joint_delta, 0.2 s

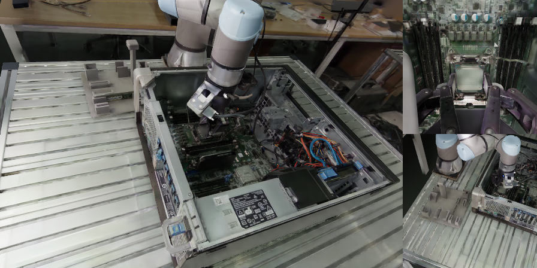R joints 56 -96 145 -140 -89 56, 338 -63 39, 0 0 -100, -100 1 0, 43. Camera 699 -318 486, -56 38 -73, 36 91 20

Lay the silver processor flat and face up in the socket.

R500500500500500500515
